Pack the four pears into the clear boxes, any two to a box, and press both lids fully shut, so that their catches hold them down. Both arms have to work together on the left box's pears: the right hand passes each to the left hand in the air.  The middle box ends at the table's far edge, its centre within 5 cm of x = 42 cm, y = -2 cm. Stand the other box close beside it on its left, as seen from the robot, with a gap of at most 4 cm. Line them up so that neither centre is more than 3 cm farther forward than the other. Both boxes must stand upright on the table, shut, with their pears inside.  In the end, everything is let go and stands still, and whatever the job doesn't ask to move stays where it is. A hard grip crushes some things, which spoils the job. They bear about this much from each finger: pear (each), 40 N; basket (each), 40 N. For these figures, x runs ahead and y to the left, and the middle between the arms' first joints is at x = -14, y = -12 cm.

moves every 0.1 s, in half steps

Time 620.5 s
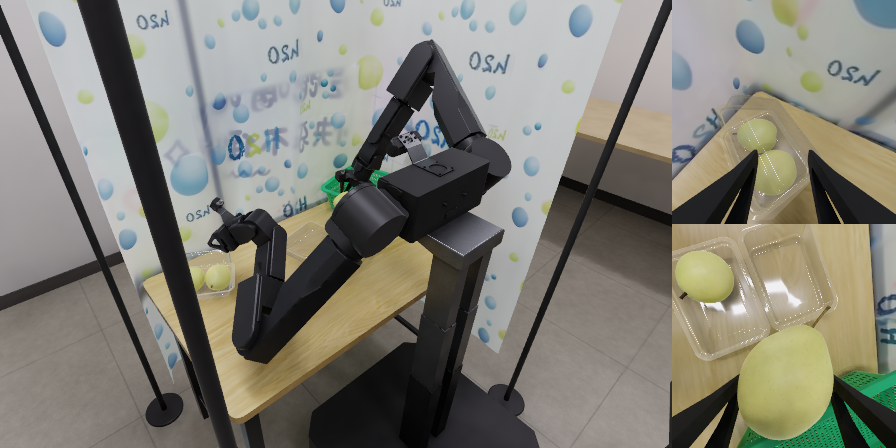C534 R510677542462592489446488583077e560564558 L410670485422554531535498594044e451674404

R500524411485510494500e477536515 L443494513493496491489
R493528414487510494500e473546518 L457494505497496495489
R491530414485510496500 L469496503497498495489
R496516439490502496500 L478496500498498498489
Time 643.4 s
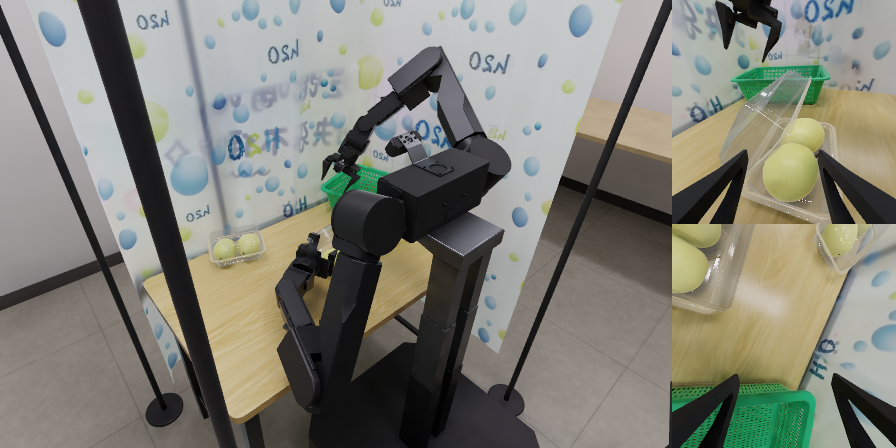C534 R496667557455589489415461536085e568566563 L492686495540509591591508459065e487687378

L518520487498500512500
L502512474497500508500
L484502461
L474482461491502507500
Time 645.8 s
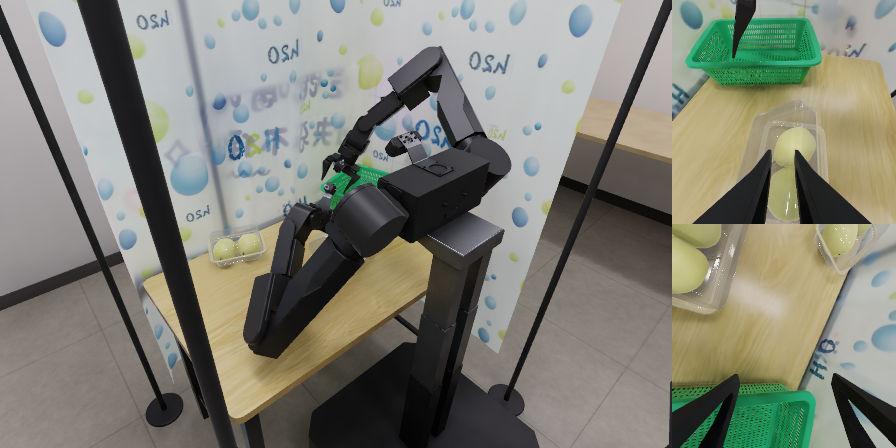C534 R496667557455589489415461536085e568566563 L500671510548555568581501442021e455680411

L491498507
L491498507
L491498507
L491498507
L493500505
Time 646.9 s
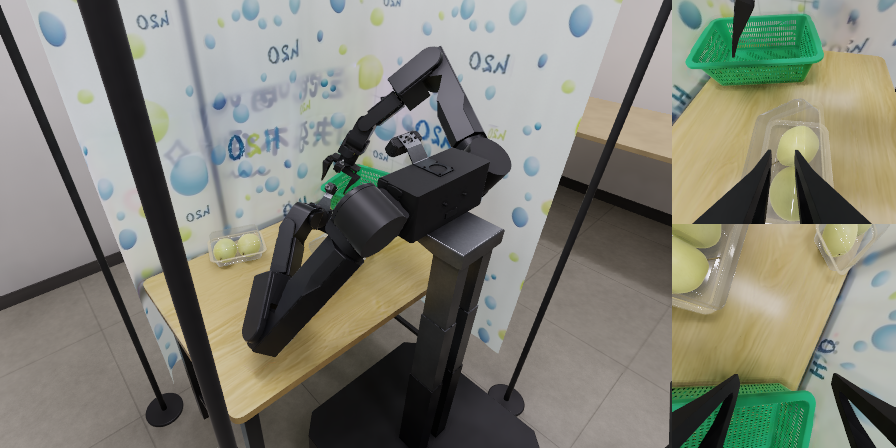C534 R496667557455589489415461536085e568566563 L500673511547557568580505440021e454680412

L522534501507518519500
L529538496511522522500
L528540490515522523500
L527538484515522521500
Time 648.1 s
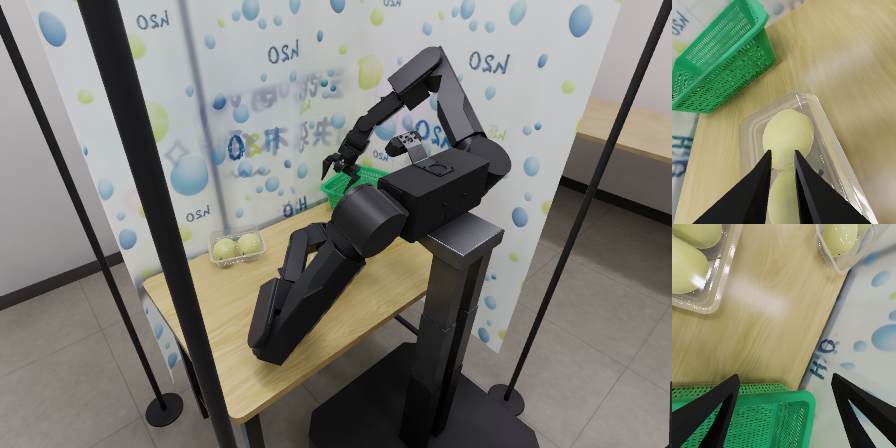C534 R496667557455589489415461536085e568566563 L508689507547559566547546425021e457682409

L505520497502502502500
L507518497
L507518495
L505520495
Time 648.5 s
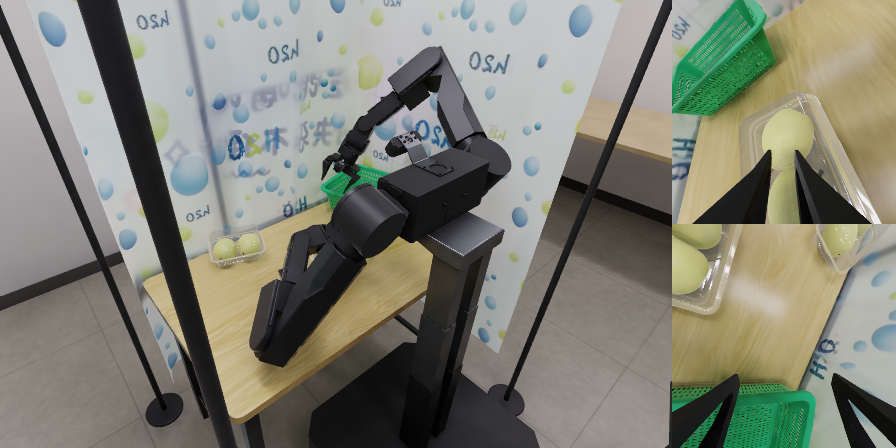C534 R496667557455589489415461536085e568566563 L508690508547557567546549426021e458683408

L503520496
L503518494
L503518494
L503518494
L503520494
L503518494
L503518494
L503518494
L503520494
L503518494
L503520494
L503518494
L503520494
L509502491497504508500
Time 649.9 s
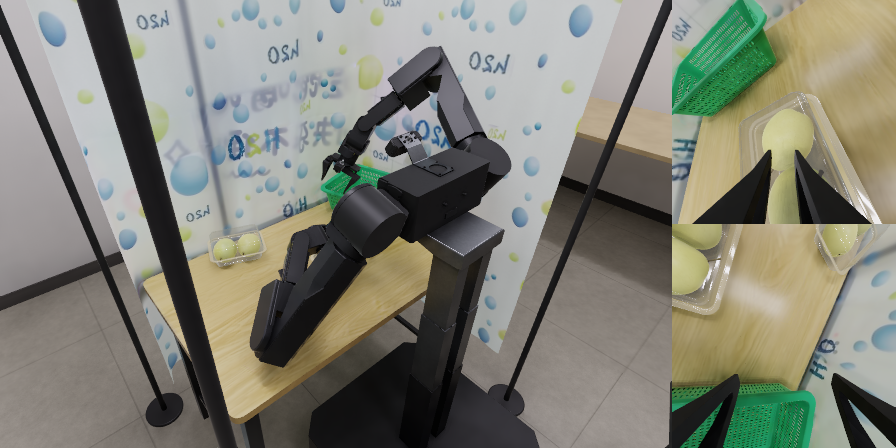C534 R496667557455589489415461536085e568566563 L508690508547557567546549426021e458683409

L514486488497510518500
L525474482502520527500
L535462483507524530500
L546468479509524530500
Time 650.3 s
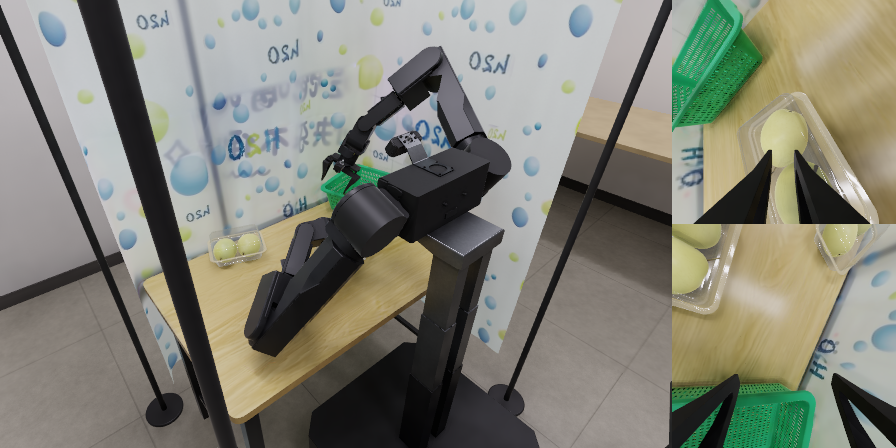C534 R496667557455589489415461536085e568566563 L511687505541567562528556422020e454681416

L550482478511526530500
L556492477510526528507
L554492478509524530507
L552492480511524530507
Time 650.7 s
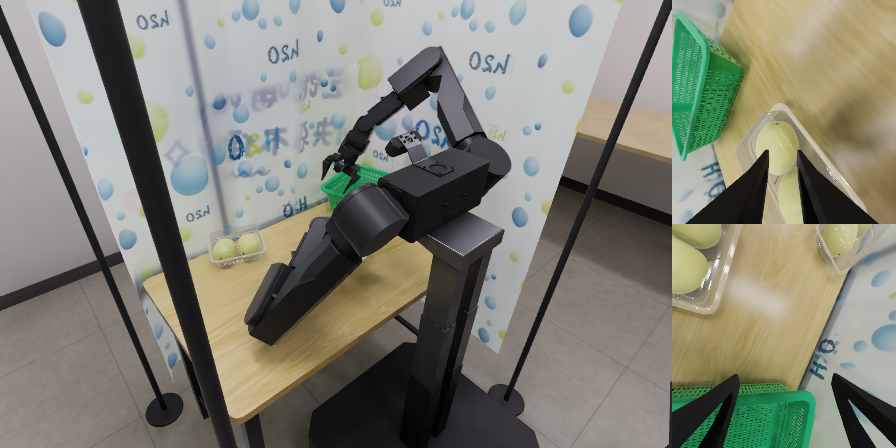C534 R496667557455589489415461536085e568566563 L519688500534574559502562421026e453680425

L554494478512526528500
L543510483509526530500
L534522487509526530500
L521544493508524528500
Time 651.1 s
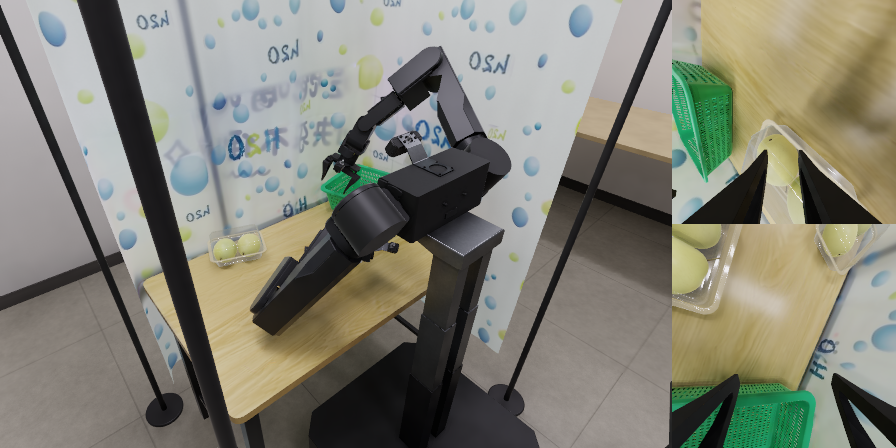C534 R496667557455589489415461536085e568566563 L524692498525577559473564428028e455681434

L512560498506524527500e506504513
L511566496500518522500e494492511
L499570494498518524500
L473548514499510516500
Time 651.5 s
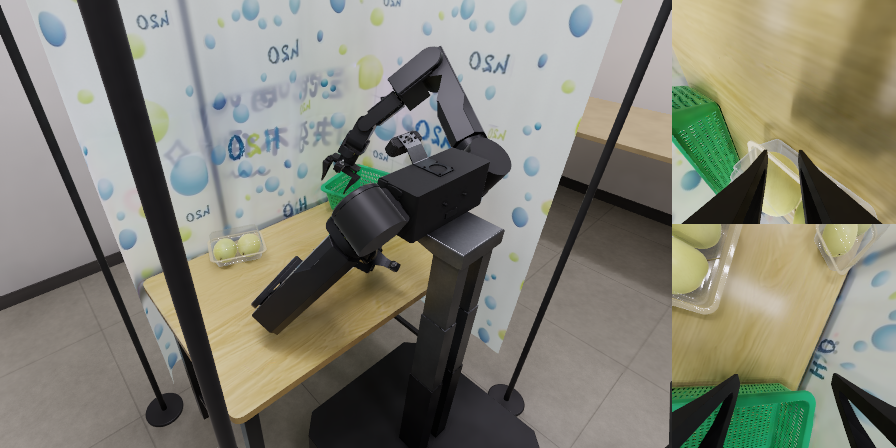C534 R496667557455589489415461536085e568566563 L526703500521578559454561435028e454680438

L458536524496504510500e453450517
L437520543500494510500e449442518
L430514548499492508500
L437510543499490504500
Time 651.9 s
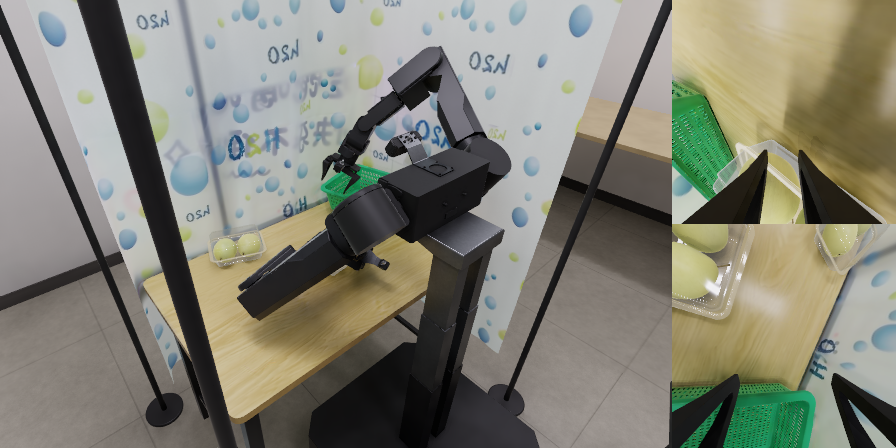C534 R496667557455589489415461536085e568566563 L519706507520579558452559435028e447672442

L430508544499490506500
L428506547499490506500
L421504552501488506500
L419504552501490504500
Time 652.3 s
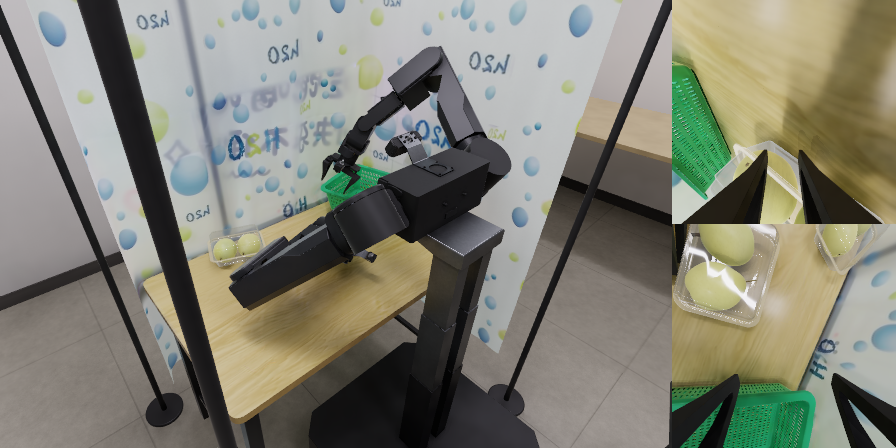C534 R496667557455589489415461536085e568566563 L509707517518579559454559434028e443665443

L417506548499492504500
L416506545499492506500
L416506541499494506500
L417506539497496506500
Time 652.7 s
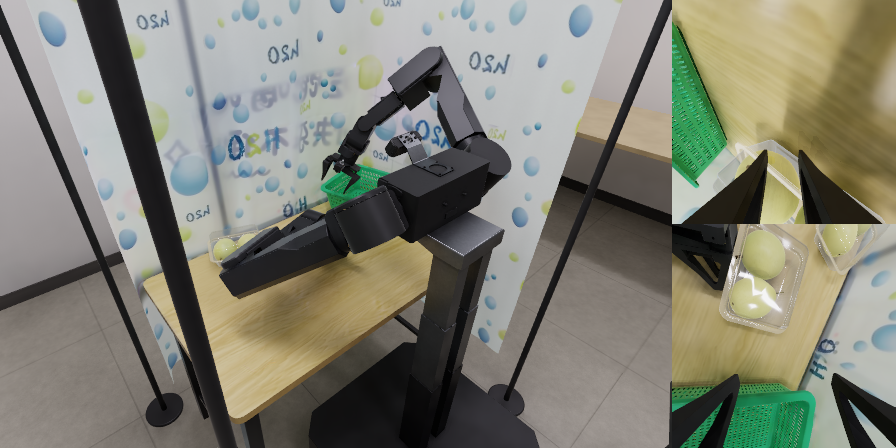C534 R496667557455589489415461536085e568566563 L497706526518579559455560434028e438657445

L415506539497496506500
L413506541501498506500
L411506535499504506500
L412508529497506506500
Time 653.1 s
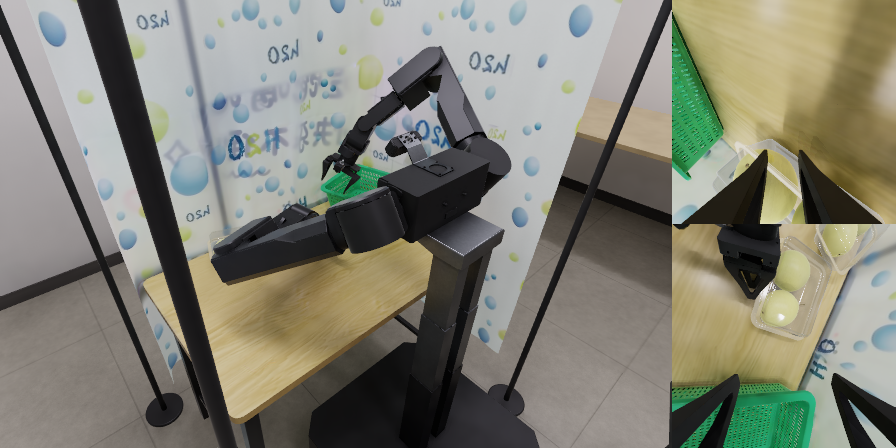C534 R496667557455589489415461536085e568566563 L485706534521579558450560437028e435648447

L408506532499508506500
L410508534499514506500
L426508523497508506500
L441508513497500506500
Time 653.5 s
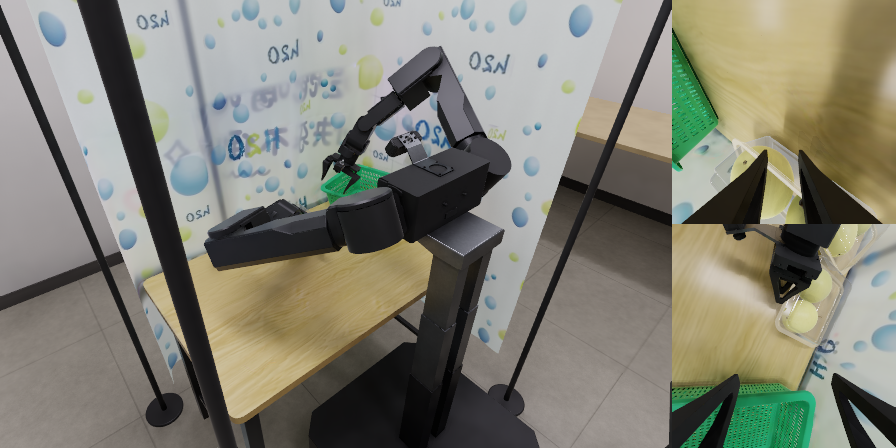C534 R496667557455589489415461536085e568566563 L474706541526579556443559442028e432640450

L462508510499504504500
L485496492
L502484476
L522452461
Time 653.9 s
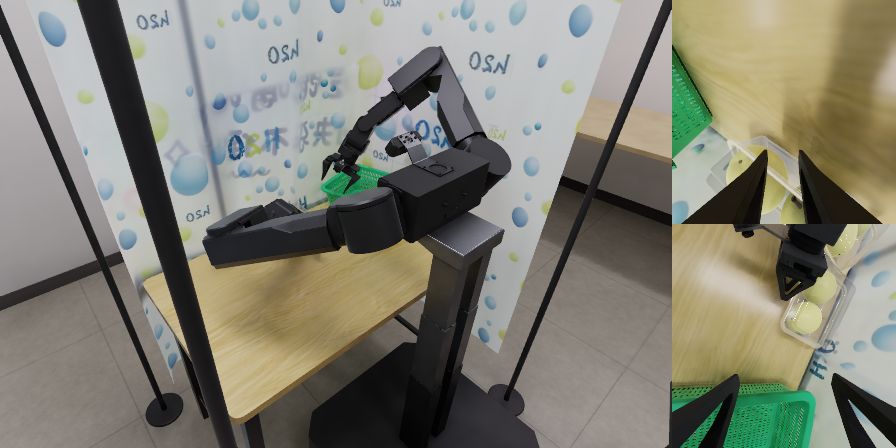C534 R496667557455589489415461536085e568566563 L472706539524581554442556441028e432637449

L535428457
L528394474504504499500
L525382480504504499500
L516404488506502499500
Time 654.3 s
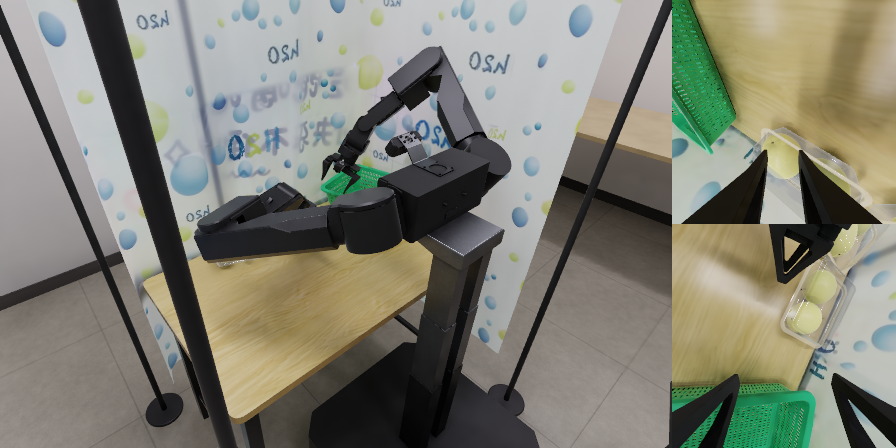C534 R496667557455589489415461536085e568566563 L476688534525581554442557441028e429631445

L512436490506502499500
L506476487
L502490490
L497496491
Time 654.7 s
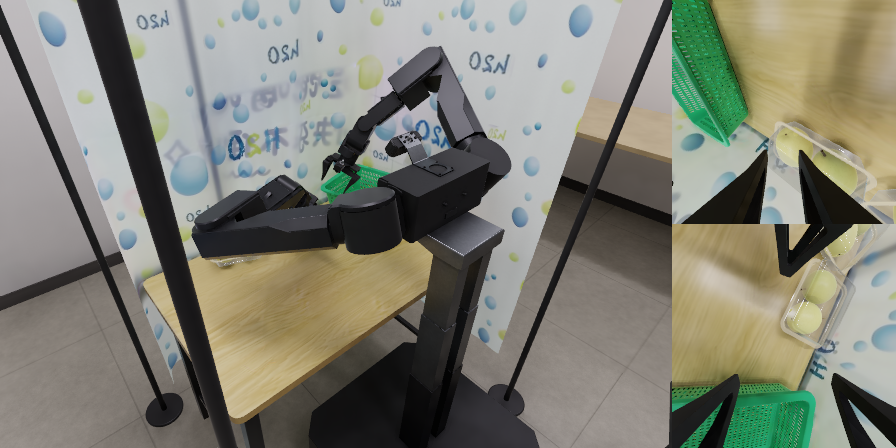C534 R496667557455589489415461536085e568566563 L478683533525580555442558443028e428628444

L497496493
L497496493
L499496494
L499496496
hold
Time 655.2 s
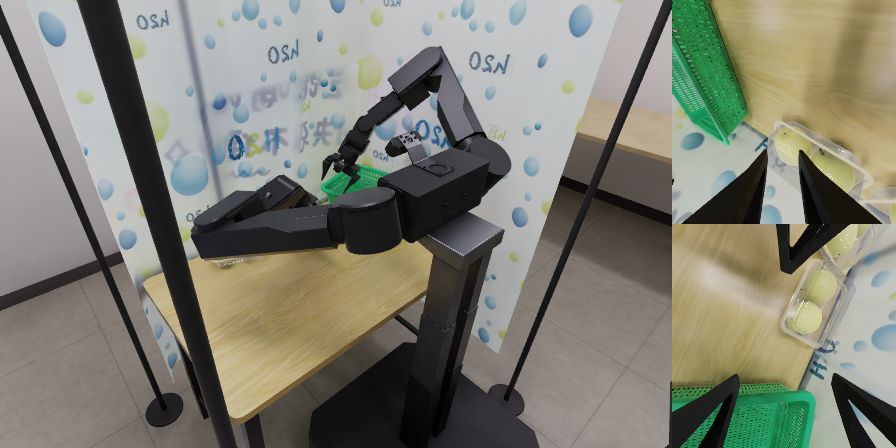C534 R496667557455589489415461536085e568566563 L477683532525580555442558443028e428628443

hold
hold
L500500500500500500540
L500500500500500500540
L500500500500500500540
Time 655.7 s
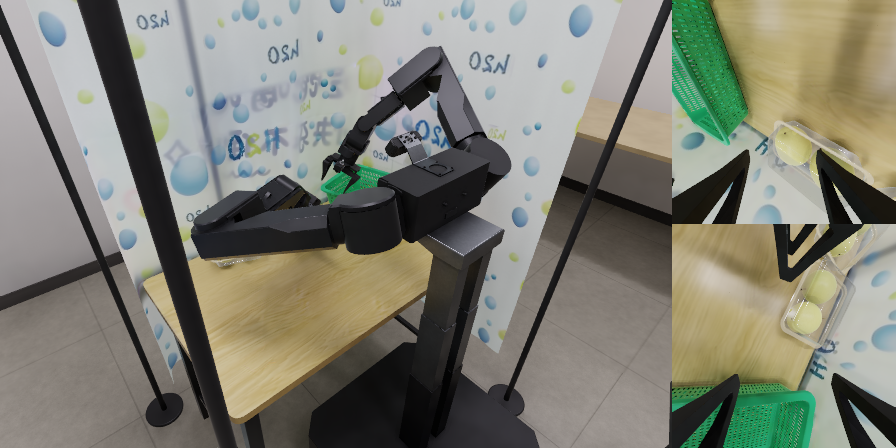C534 R496667557455589489415461536085e568566563 L477683532525580555442558443067e428628443

L500500500500500500528
L500500500500500500516
L500500500500500500506
hold
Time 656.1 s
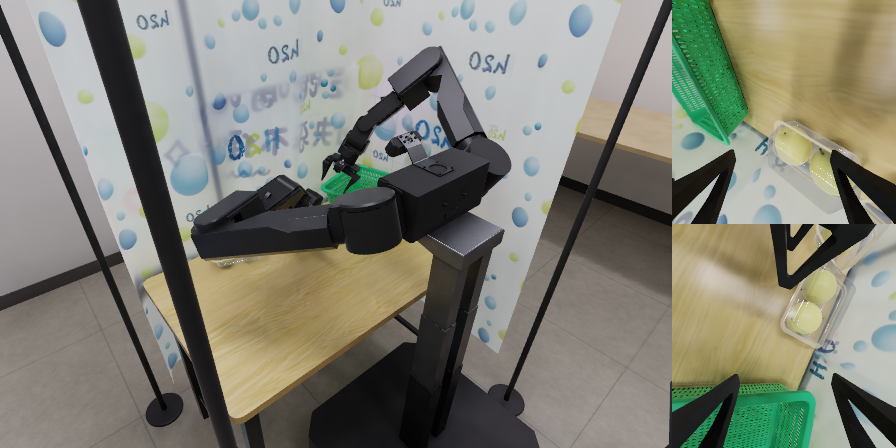C534 R496667557455589489415461536085e568566563 L477683532525580555442558443089e428628443

hold
hold
hold
hold
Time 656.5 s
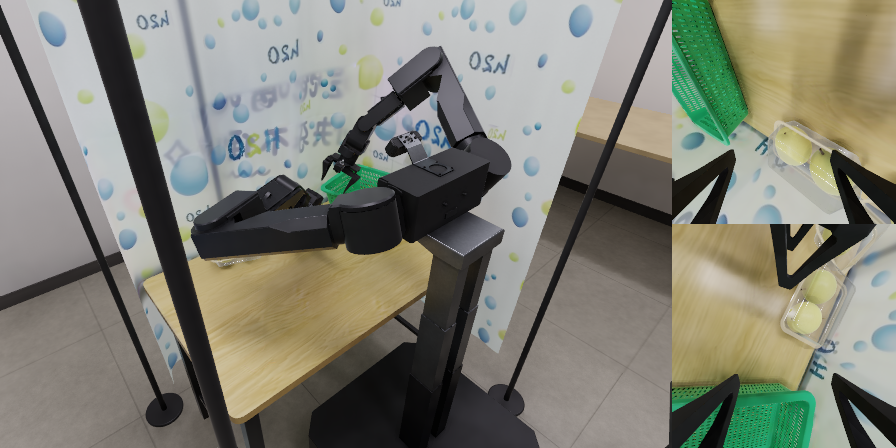C534 R496667557455589489415461536085e568566563 L477683532525580555442558443089e428628443

hold
hold
hold
hold
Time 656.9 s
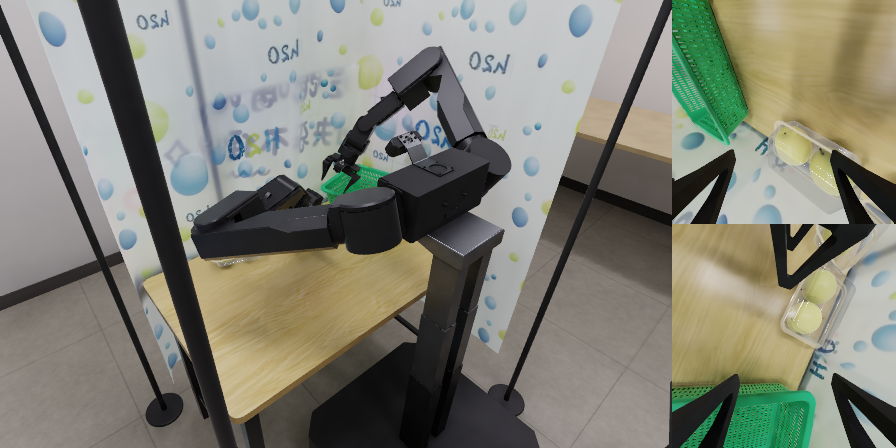C534 R496667557455589489415461536085e568566563 L477683532525580555442558443089e428628443

hold
hold
hold
hold
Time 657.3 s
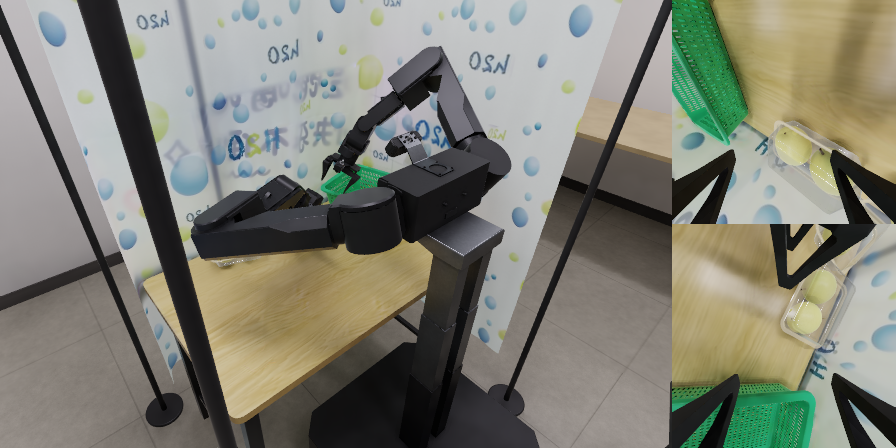C534 R496667557455589489415461536085e568566563 L477683532525580555442558443089e428628443

done
